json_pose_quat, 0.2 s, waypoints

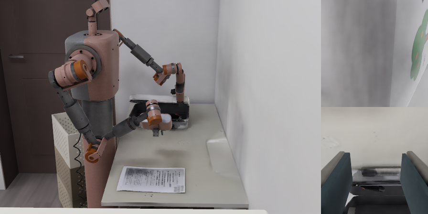R 334 -108 135, 2 67 -74, -100 3 0, 32. L 425 290 175, 2 59 -81, 1 81 59, 78. Camera 518 -1776 879, -10 93 -34, 99 10 0
{"right": {"position": [0.334, -0.108, 0.135], "rotation": [0.259, -0.651, 0.669, 0.248], "gripper": 0.032}, "left": {"position": [0.425, 0.290, 0.175], "rotation": [0.006, 0.007, 0.951, 0.310], "gripper": 0.078}}

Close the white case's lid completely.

{"left": {"position": [0.416, 0.271, 0.135], "rotation": [0.007, 0.008, 0.935, 0.354]}}
